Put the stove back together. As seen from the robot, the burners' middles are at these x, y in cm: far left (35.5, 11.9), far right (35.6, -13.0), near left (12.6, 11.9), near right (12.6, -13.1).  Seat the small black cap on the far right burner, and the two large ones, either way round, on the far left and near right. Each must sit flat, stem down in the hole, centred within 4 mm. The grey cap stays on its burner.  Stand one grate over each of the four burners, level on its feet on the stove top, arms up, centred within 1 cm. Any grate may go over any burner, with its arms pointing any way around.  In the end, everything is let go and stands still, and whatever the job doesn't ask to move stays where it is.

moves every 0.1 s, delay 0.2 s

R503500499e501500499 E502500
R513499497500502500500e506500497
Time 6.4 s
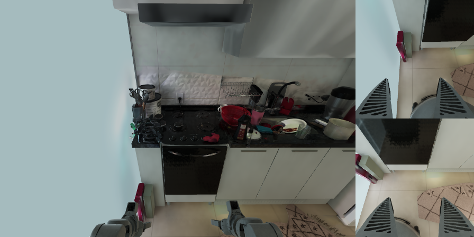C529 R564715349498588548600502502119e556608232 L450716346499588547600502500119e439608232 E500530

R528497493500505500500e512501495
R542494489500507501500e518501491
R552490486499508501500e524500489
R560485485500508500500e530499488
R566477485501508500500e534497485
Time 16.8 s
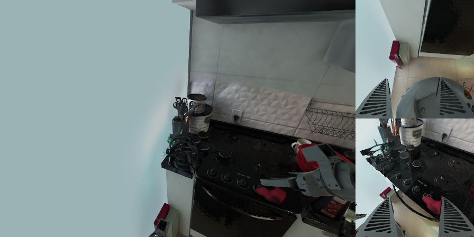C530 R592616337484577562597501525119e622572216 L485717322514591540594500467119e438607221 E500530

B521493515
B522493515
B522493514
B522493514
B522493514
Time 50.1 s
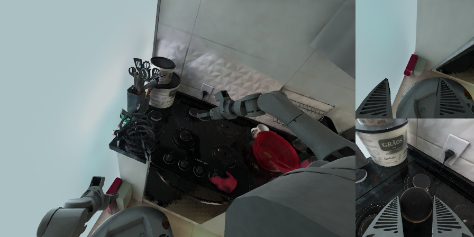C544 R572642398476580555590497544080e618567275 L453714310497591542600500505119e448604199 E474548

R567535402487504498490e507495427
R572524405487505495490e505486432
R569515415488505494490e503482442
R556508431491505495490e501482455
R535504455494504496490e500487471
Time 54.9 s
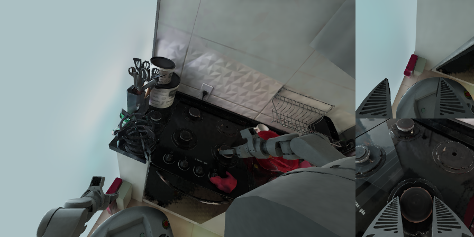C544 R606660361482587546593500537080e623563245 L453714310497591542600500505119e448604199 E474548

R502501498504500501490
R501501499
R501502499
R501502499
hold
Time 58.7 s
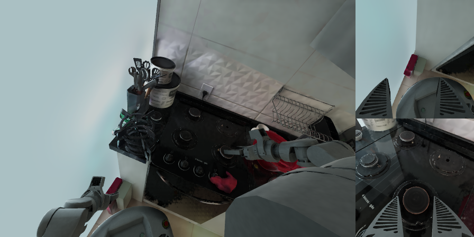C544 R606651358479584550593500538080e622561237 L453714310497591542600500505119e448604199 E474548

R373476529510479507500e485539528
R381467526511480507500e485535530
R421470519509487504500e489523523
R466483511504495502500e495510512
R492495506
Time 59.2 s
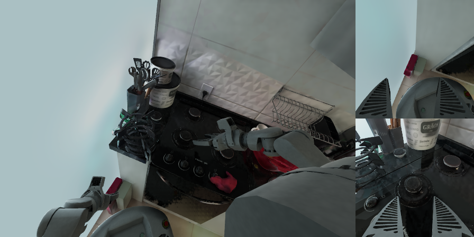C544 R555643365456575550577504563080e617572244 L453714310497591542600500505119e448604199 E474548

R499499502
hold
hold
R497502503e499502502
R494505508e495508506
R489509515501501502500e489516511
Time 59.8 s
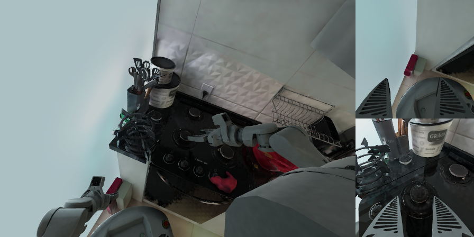C544 R553641367455574550577503564080e615576248 L453714310497591542600500505119e448604199 E474548

R482512523501501503500e483523517
R473512530502500503500e478528525
R466511536502500503500e473530533
R459510539502499503500e469529538
R454506543502498502500e467526543
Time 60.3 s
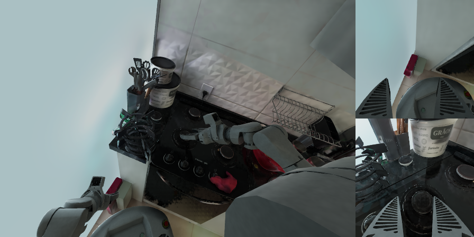C544 R542650376452573550577507564080e607585257 L453714310498591542600500505119e448604199 E474548

R449501544503496501500e466521546
R449496543504495500500e466515546
R451493540504496500500e468510544
R456490537504496499500e471505541
R465488533504496498500e476502535
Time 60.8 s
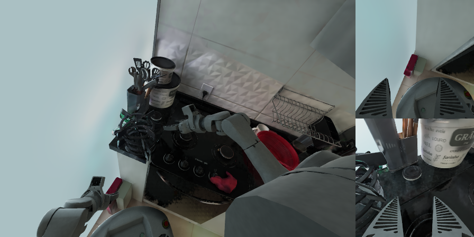C544 R517655392449571548572505569080e592595276 L453714310497591542600500505119e448604199 E474548

R474488526503497498500e481500527
R484492516502498499500e488499517
R493495508e495500507
R498498503
hold
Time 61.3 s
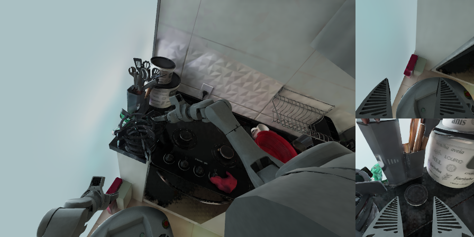C544 R506652402448571548569501573080e583596288 L453714310497591542600500505119e448604199 E474548

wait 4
R496504503
R493508506
R491508509
R491507510
R492507510
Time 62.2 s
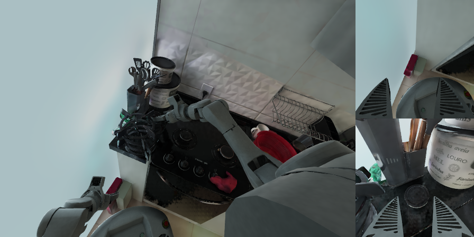C544 R504655404448571547568501573080e581596289 L453714310497591542600500505119e448604199 E474548

R492507510
R494504508
R496502506
R497503506
R498502504
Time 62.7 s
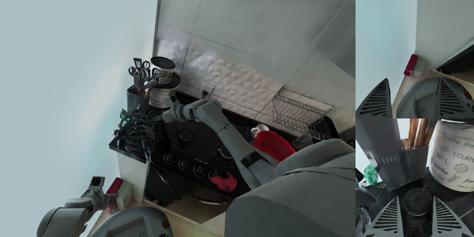C544 R500659407448571547568501573080e578597291 L453714310497591542600500505119e448604199 E474548

R499499503
R500499502
hold
hold
R500499501501500499468
R500500501501500499468
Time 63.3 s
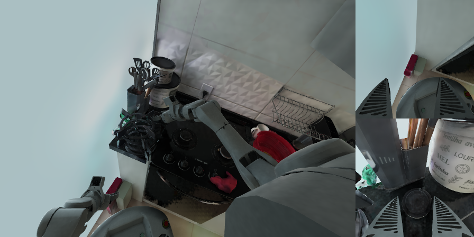C544 R500659407448571548568501573080e577597292 L453714310497591542600500505119e448604199 E474548

R499500500500500500479
R500500500500500500479
R500500500500500500479
R501497499
R503494498
R505490496
R506490494
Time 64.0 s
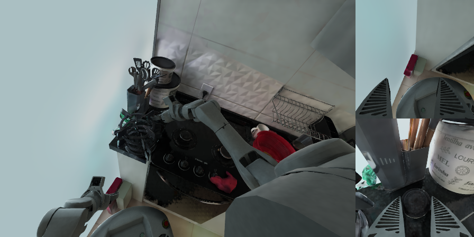C544 R500657408448570549568500573070e577597292 L453714310497591542600500505119e448604199 E474548

R507490493
R507490493
R507490493
R507489493
R507490493
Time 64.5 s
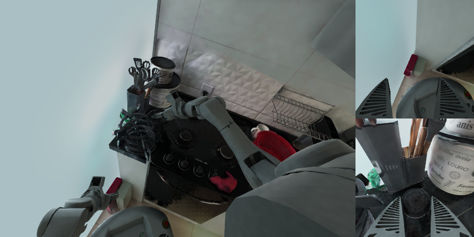C544 R502651406448570549568500573070e580596291 L453714310497591542600500505119e448604199 E474548

R506490493
R506490493
R507490493
R507490493
R506490493
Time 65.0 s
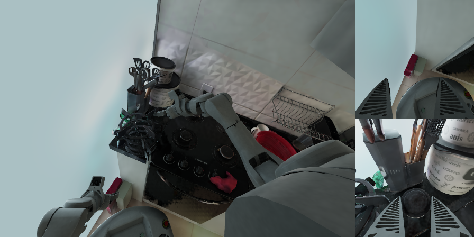C544 R504644403448570549568500573070e583595291 L453714310497591542600500505119e448604199 E474548

R506489493e511494501
R506490493e512493501
R507495497
R503501498
R502502498
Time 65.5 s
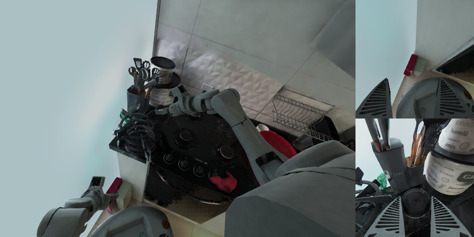C544 R507638401448570549568500573070e586593291 L453714310497591542600500505119e448604199 E474548

R502502498
R502502498
R502502499
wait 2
R509503503499502500490e501500498
R534509511498506500490e505500495
R567518518497511499490e511498490
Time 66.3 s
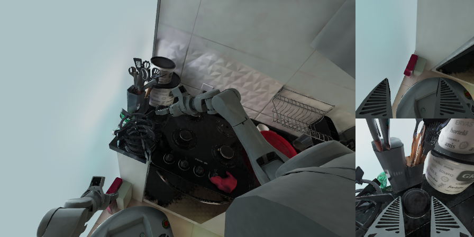C544 R508639402449571549569500572070e587593290 L453714310497591542600500505119e448604199 E474548

R598527520495515498490e517497486
R622531515494518497490e521494484
R639530506494520496490e523492481
R646528493494520496490e524490480
R643523480494519496490e524489480
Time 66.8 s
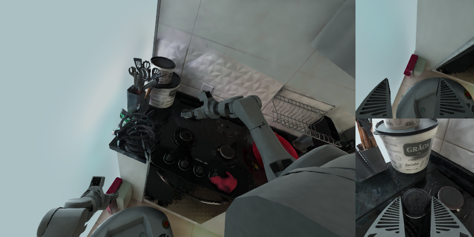C544 R561648411466576556587502550070e595590285 L453714310497591542600500505119e448604199 E474548

R634516471494518497490e523488481
R612510468495515497490e519488484
R584506471496510497490e515491487
R550504480498506499490e509494492
R519502491e504498496
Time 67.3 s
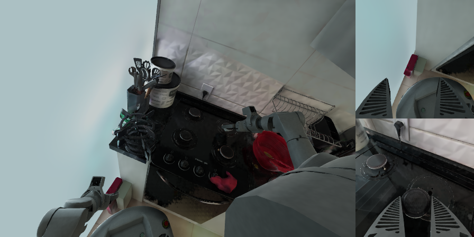C544 R623654400487582556598500522070e604585277 L453714310498591542600500505119e448604199 E474548

R503501498
R498500500
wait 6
R499501506
R498502512
R496501516
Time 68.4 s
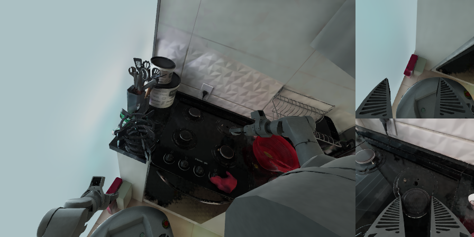C544 R628654398488582556598500520070e606584277 L453714310497591542600500505119e448604199 E474548

R497499518
R498499518
R500499513
R500499512
R499500514
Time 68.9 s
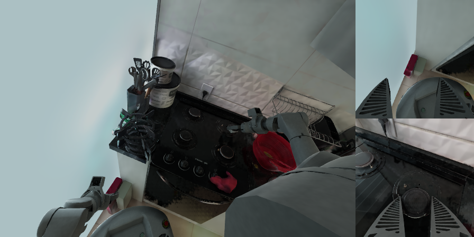C544 R626655404488582556598501520070e604583283 L453714310497591542600500505119e448604199 E474548

R499500516
R500499516
R500499515
R500498513
R501498509
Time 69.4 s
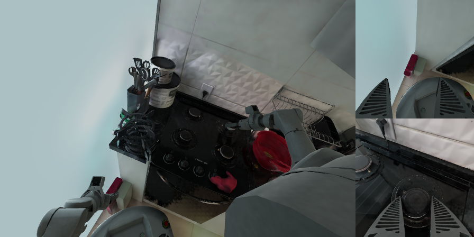C544 R625656410487582556598501520070e603583288 L453714310497591542600500505119e448604199 E474548

R501501507
R501503507
R501503508
R501502508
R501503506
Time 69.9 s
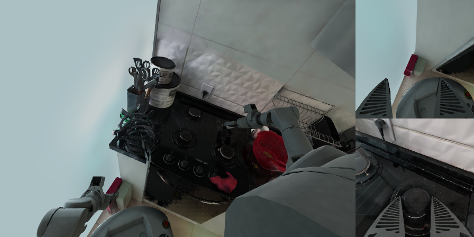C544 R624657413488582556598501520070e601582291 L453714310497591542600500505119e448604199 E474548

R501503505
R502502503
R501503503
R501503503
R500502502
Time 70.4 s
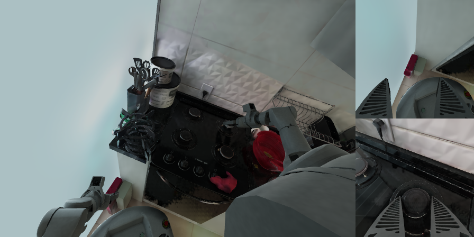C544 R624658415488582556598501520070e600582293 L453714310498591542600500505119e448604199 E474548

R500502502
R500503503
R500502503
R500501503
R499501503
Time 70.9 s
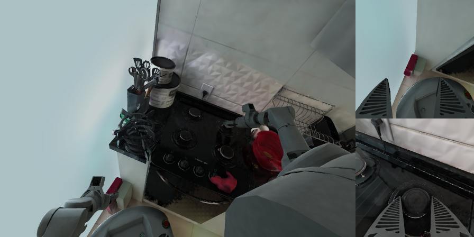C544 R624659416488582556598501520070e599582294 L453714310497591542600500505119e448604199 E474548

R499500503
R499499502502499500490
R499499501504499500490
R500500501505499500490
R500501500506500500490
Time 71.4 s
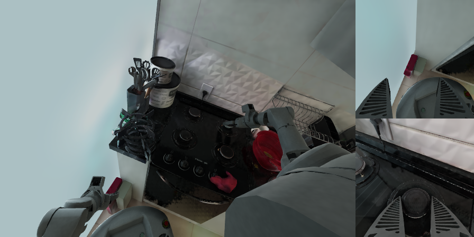C544 R624660416488581558598501520070e599583293 L453714310497591542600500505119e448604199 E474548

R500500499506500501490
R500501499505500501490
R500501499505500501490
R500501498505500500490
R500501498505500500490
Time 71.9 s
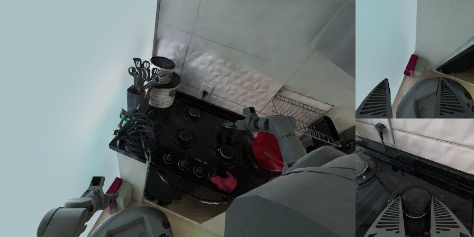C544 R624660416486575565598501520070e599586287 L453714310497591542600500505119e448604199 E474548

R500502498504500501490
R500502498
hold
hold
hold
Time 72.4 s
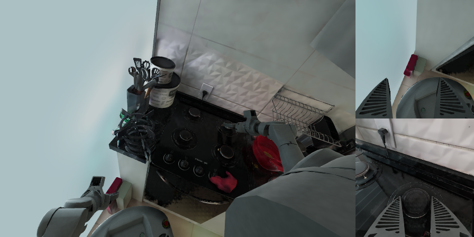C544 R624660415486571569598500520070e598589283 L453714310497591542600500505119e448604199 E474548

hold
R501501500
R501502500
R500502499500500500514
R500501500500500500513
R500501500500500500512
hold
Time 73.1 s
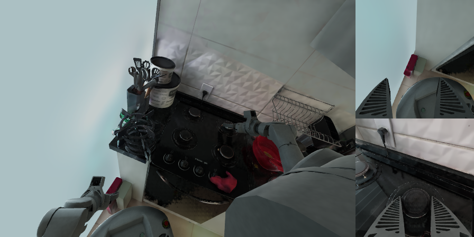C544 R624660415486571569598500520080e598589282 L453714310498591542600500505119e448604199 E474548

hold
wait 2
R500495497
R501490495
R502489492
R501490490
